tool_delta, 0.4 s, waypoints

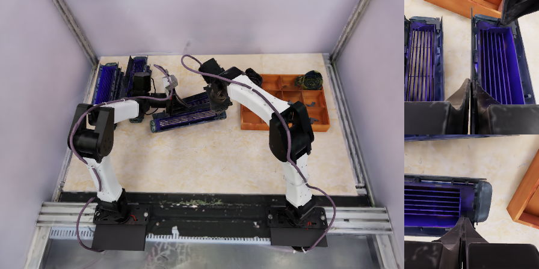R 12 834 557, -12 92 38, 96 2 26, 0. L -104 845 581, 96 25 14, 21 -25 -95, 4. Camera 956, -5 88 48, 100 6 0

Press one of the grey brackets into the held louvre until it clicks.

R501556475508498483526 L493490501506497497496
